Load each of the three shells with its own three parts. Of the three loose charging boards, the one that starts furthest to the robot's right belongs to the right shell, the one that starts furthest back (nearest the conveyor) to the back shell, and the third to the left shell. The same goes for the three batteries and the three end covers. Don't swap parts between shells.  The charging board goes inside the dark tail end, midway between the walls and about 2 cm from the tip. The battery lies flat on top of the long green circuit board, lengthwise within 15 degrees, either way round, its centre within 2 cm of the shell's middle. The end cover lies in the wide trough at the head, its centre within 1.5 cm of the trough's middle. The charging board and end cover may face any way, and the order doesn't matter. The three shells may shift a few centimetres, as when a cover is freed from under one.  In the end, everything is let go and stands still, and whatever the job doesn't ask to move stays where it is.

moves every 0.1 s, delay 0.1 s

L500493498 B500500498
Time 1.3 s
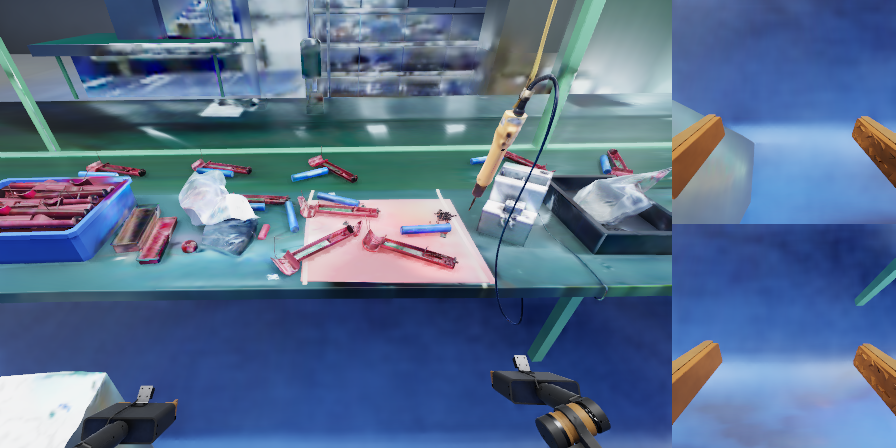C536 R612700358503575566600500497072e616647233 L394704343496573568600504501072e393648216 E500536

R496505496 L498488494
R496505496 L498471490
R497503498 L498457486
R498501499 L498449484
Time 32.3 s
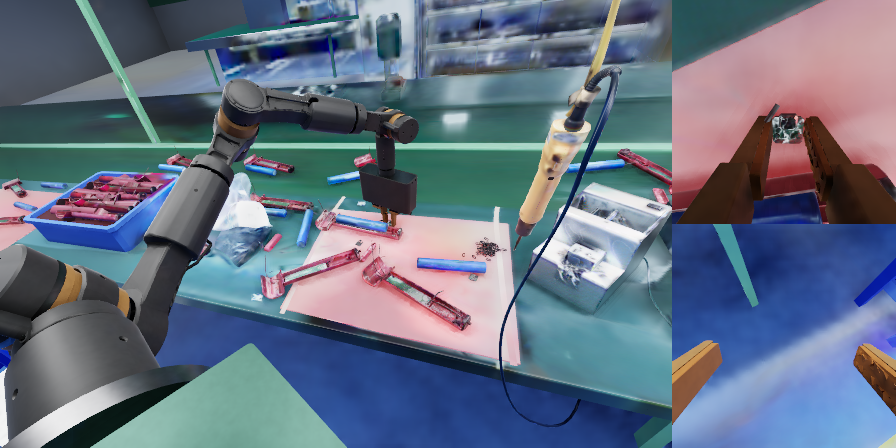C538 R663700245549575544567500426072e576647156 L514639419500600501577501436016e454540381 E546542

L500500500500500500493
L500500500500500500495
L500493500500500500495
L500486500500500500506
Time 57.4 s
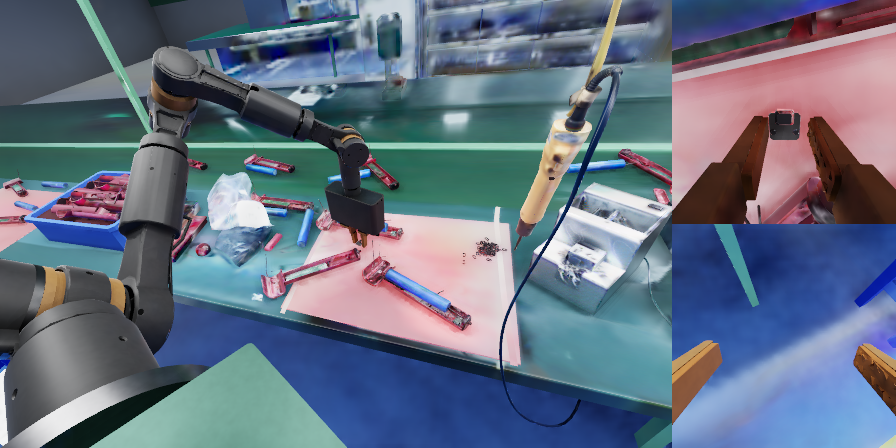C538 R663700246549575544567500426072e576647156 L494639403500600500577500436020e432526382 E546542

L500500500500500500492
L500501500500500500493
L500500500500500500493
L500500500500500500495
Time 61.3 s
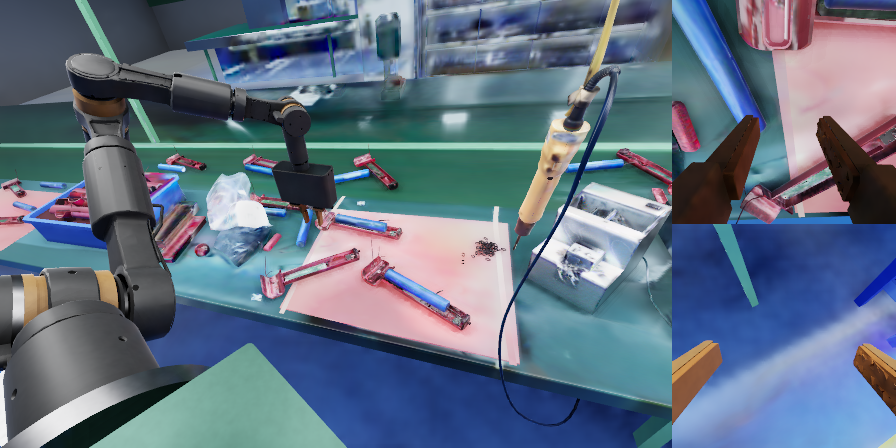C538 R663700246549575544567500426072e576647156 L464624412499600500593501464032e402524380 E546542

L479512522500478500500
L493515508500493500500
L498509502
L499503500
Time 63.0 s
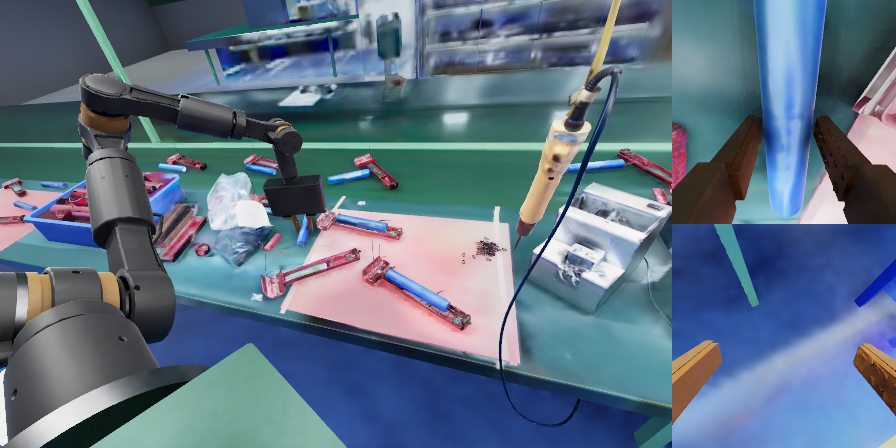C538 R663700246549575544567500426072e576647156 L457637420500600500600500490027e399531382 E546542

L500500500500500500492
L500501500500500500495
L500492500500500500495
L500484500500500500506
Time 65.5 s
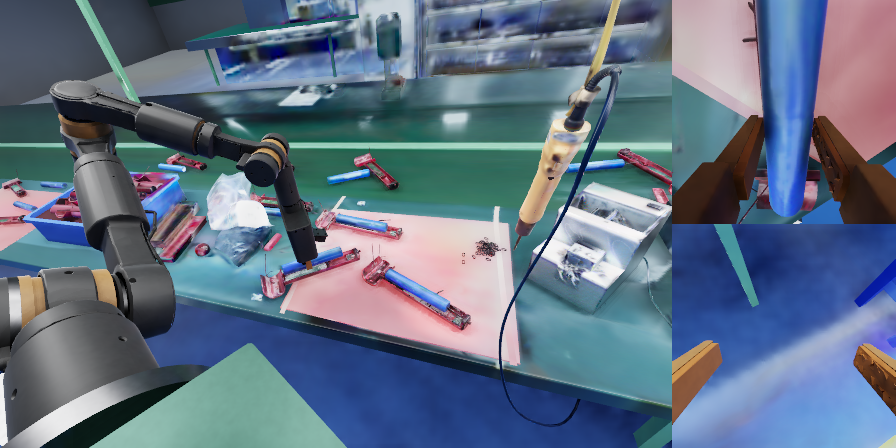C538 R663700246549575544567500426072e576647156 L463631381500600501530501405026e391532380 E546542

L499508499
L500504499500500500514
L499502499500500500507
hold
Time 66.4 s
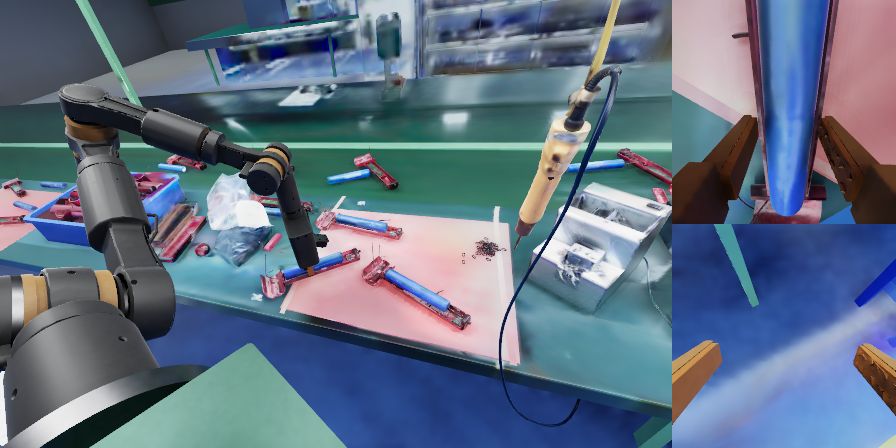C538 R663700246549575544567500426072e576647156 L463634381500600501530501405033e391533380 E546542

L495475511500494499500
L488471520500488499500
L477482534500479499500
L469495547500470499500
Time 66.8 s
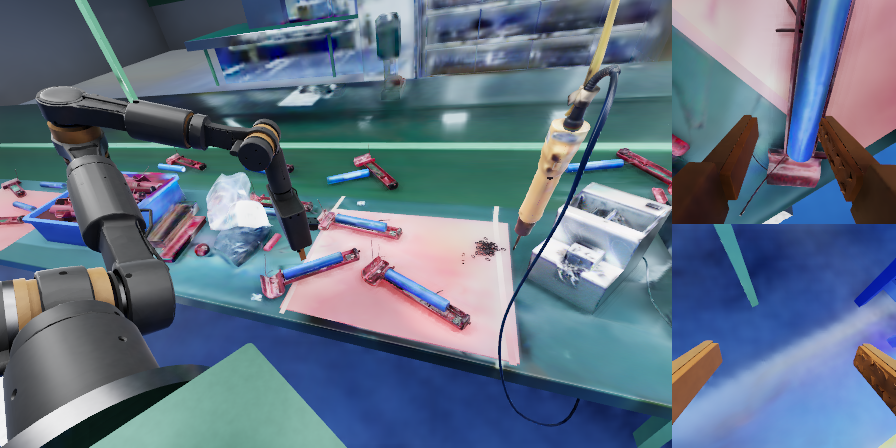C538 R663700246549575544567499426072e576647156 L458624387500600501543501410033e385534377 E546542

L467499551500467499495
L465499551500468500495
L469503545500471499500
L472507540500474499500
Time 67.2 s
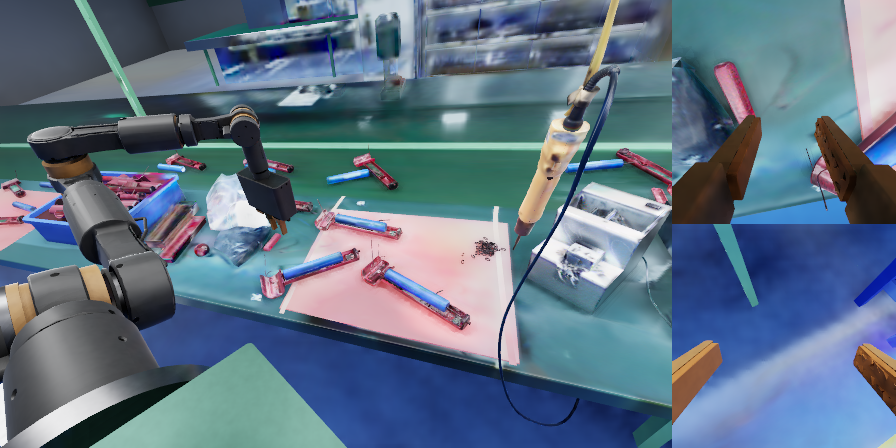C538 R663700246549575544568499426072e576647156 L443624408500600500580501440029e374546375 E546542

L483512524500484500500
L494516509500495500500
L498510502
L498503500
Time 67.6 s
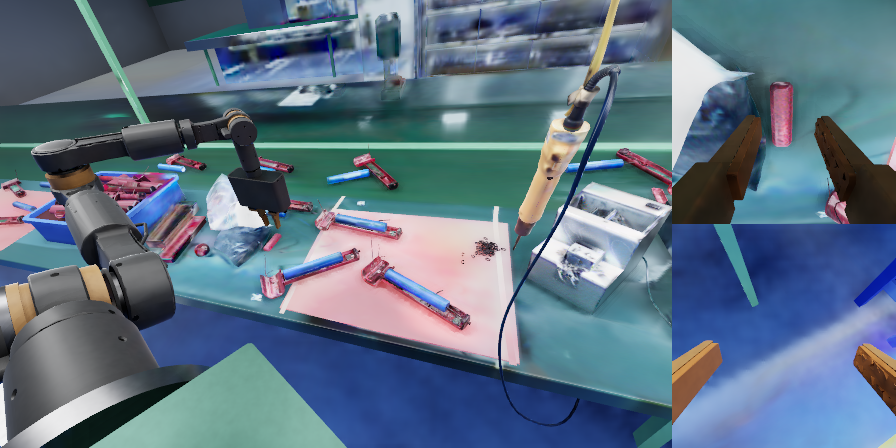C538 R663700246549575544568499426072e576647156 L437628417500600501590500457029e372551375 E546542

hold
hold
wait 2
L499506501500499500495
L499512502500499500495
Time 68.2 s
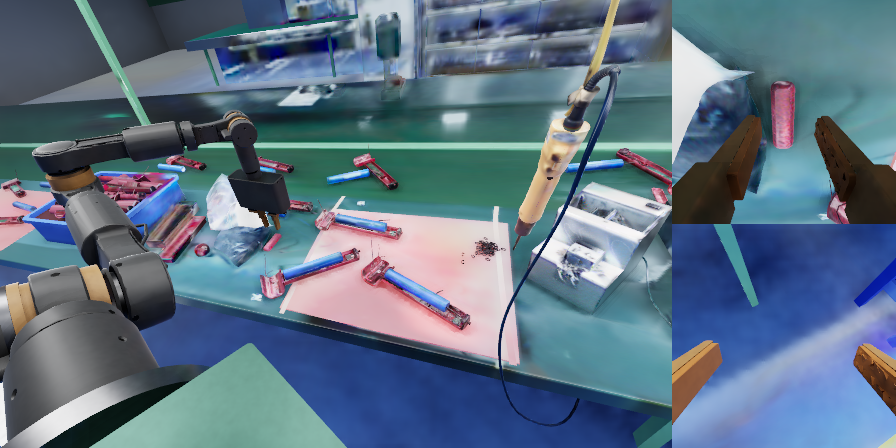C538 R663700246549575544568499426072e576647156 L437629417500600501590500457028e372552375 E546542

L499520501
L499526500
L498520499
L498513499
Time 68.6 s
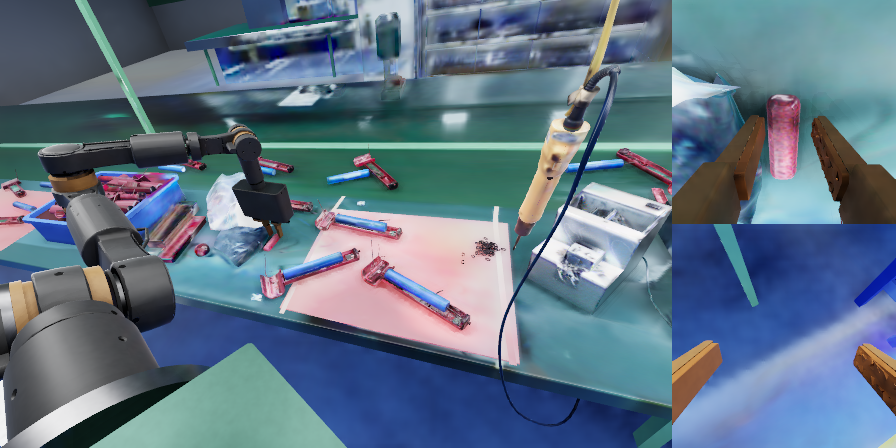C538 R663700246549575544568499426072e576647156 L436637418501600500591500458025e373553375 E546542

L500506500500500500495
L500501500500500500495
L500500500500500500492
L500500500500500500492
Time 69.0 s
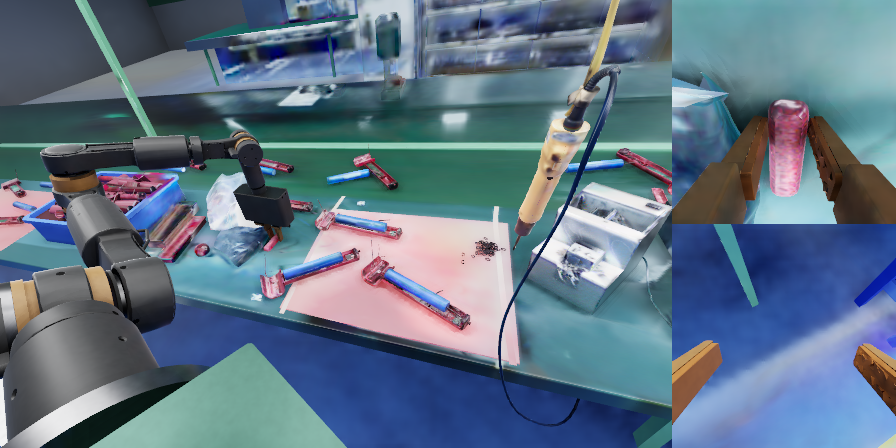C538 R663700246549575544568499426072e576647156 L436640418501600500591500458021e373553375 E546542

L499500500500500500492
L499500500500499501495
L501500500500500500495
L500500500500500500506
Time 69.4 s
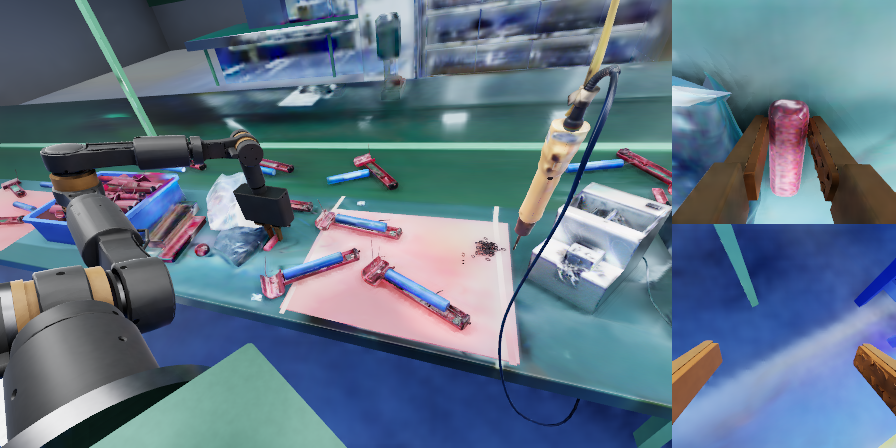C538 R663700246549575544568499426072e576647156 L436640418500600500591500458020e373553375 E546542

hold
L500492500
L500483500
L501468496500498500500
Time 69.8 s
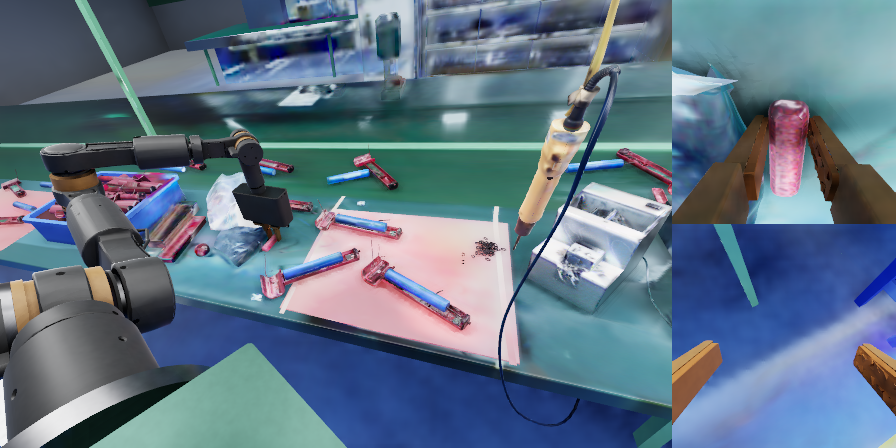C538 R663700246549575544568499426072e576647156 L435638417499600500591501458020e373553375 E546542

L502457491500495500500
L505469472501484499500
L506484454501474499500
L507494444500471499500
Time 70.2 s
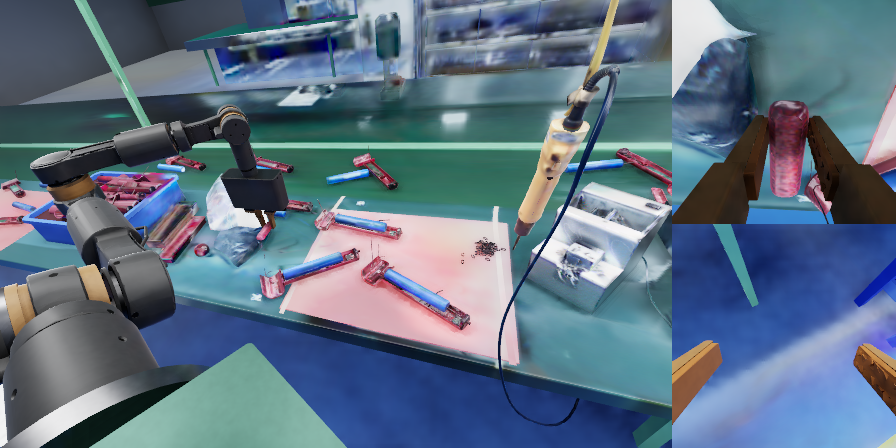C538 R663700246549575544568499426072e576647156 L436624405499600500598501482020e369559372 E546542

L505500438500469500500
L505503444500471499500
L504507449500474499500
L502512471500485500500
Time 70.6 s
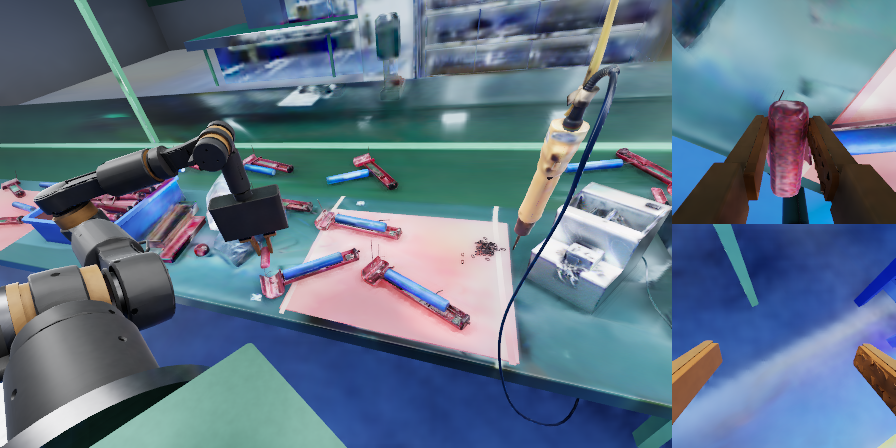C538 R663700246549575544568499426072e576647156 L439624384500600500597500523020e366568369 E546542

L500516489500496500500
L500510496
L500503498
hold
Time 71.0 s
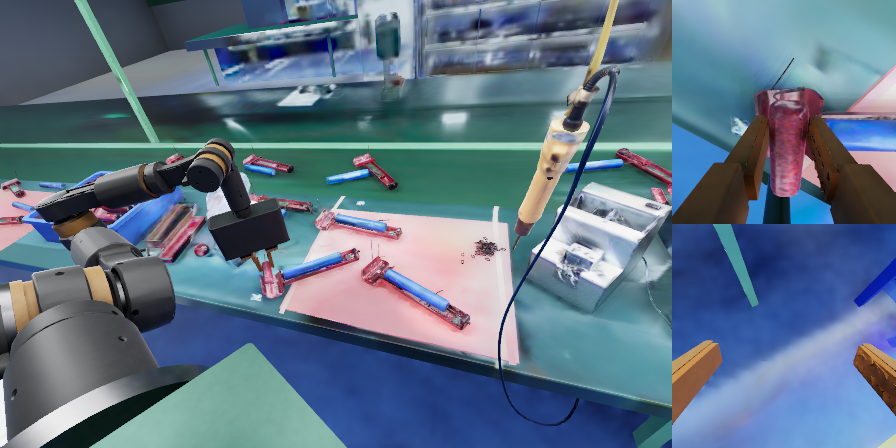C538 R663700246549575544568499426072e576647156 L439628379500600501595500531020e364571368 E546542

hold
L500508500
L499517500
L498516499
L499511498
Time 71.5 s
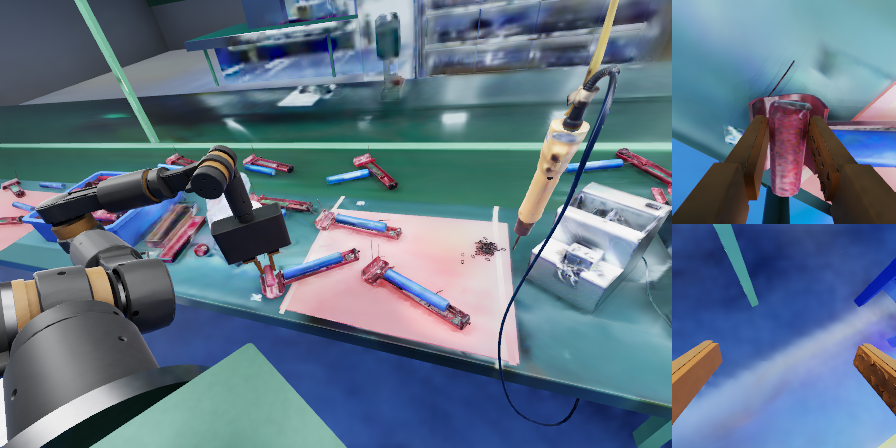C538 R663700246549575544568499426072e576647156 L439633379500600501595500531020e364572367 E546542

L500505499499501501514
L500501500499501501507
hold
hold
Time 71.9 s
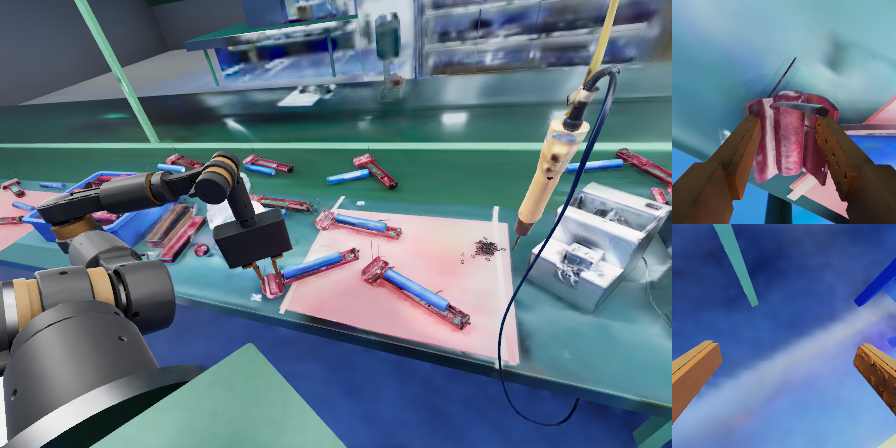C538 R663700246549575544568499426072e576647156 L439634378499600500595501530029e364572367 E546542

hold
hold
L500494500
L500487500
L498471500
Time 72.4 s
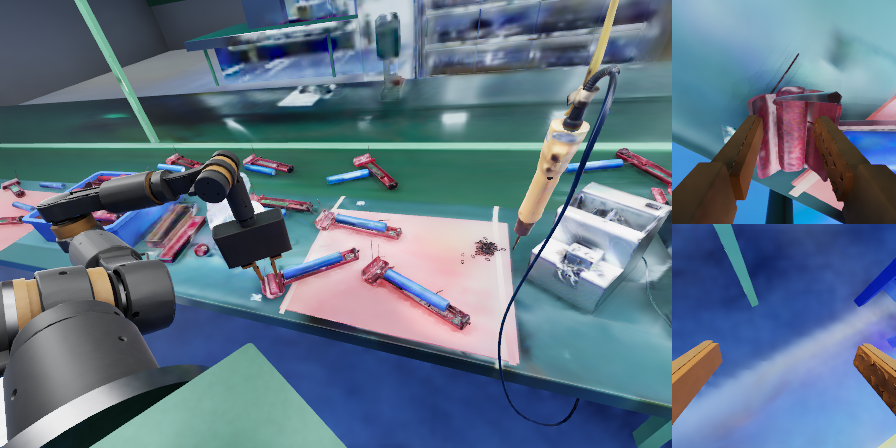C538 R663700246549575544568499426072e576647156 L439633378499600499595501530028e364572367 E546542

L496458499501499499500
L488453498502499498517
L478453495501500499517
L472461492501500499529
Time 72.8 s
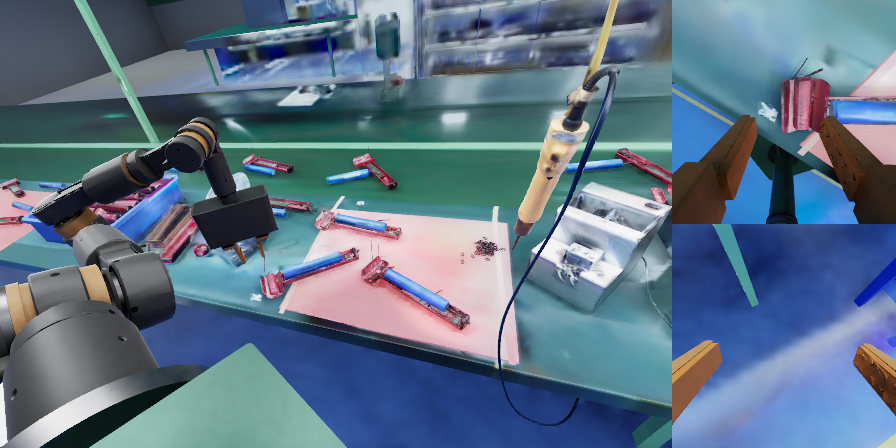C538 R663700246549575544568499426072e576647156 L434616376498600500595502531040e364572367 E546542

L468470491501500499520
L476483493500500499519
L486491496500500499509
L494496498
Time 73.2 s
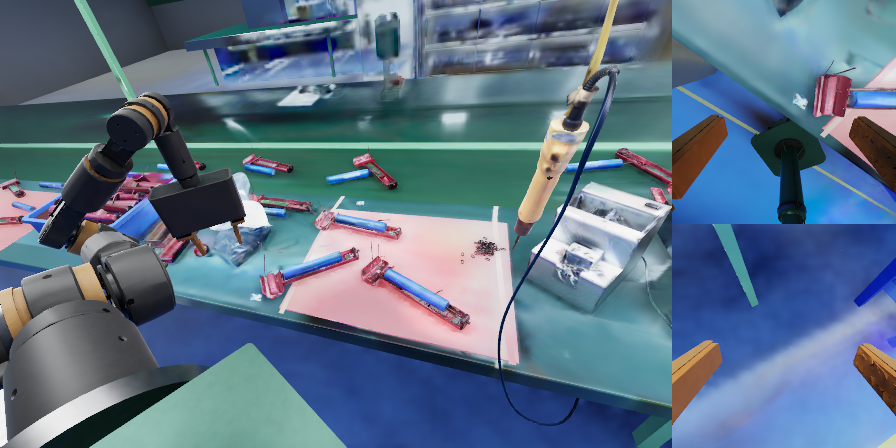C538 R663700246549575544568499426072e576647156 L423605373499600500595501531070e363579364 E546542

hold
hold
hold
hold
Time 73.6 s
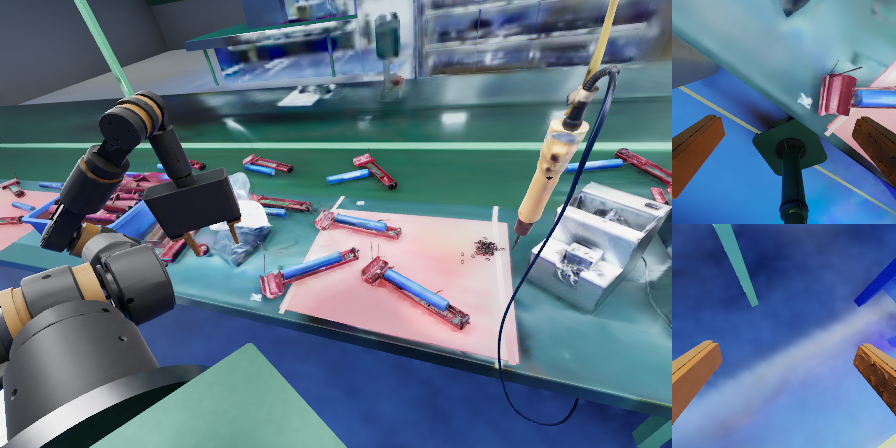C538 R663700246549575544568499426072e576647156 L421604373499600500595501531072e363580363 E546542

hold
hold
hold
hold
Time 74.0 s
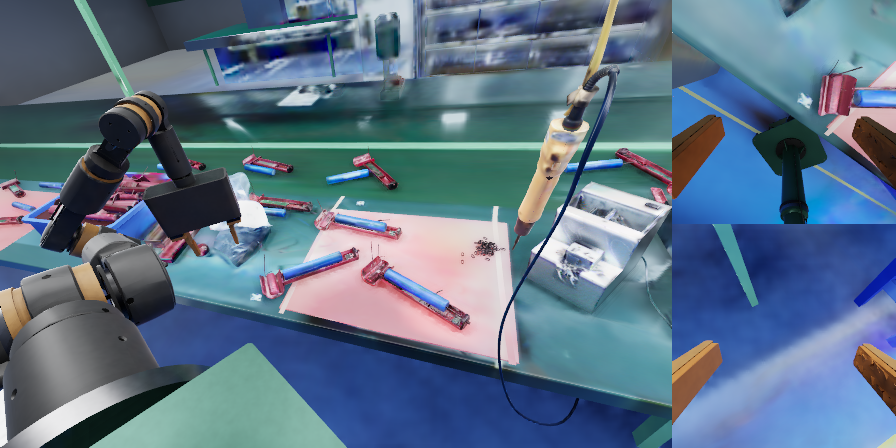C538 R663700246549575544568499426072e576647156 L421604373499600500595501531072e363580363 E546542

hold
hold
hold
hold
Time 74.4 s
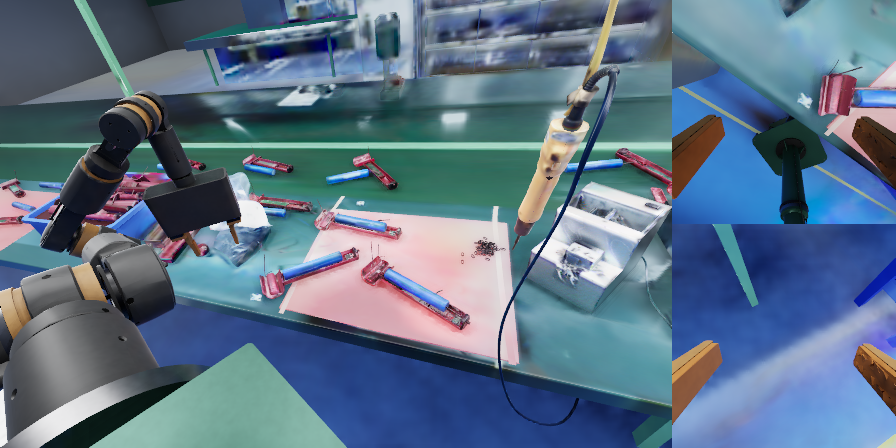C538 R663700246549575544568499426072e576647156 L421604373499600500595501531072e363580363 E546542

hold
hold
hold
hold
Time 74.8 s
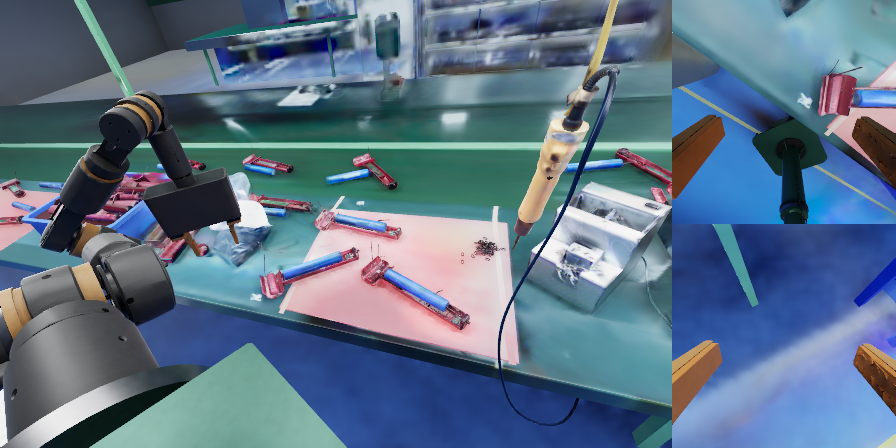C538 R663700246549575544568499426072e576647156 L421604373499600500595501531072e363580363 E546542

done
